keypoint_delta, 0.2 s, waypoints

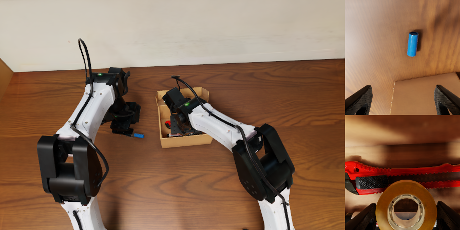R 27 755 375, -2 96 28, 100 0 8, 54. L -155 690 341, 20 98 -6, 20 2 98, 57. Camera 792, -2 87 49, 100 2 0

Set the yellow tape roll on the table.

R499500500526500503478500499 L500500500501500505499500496
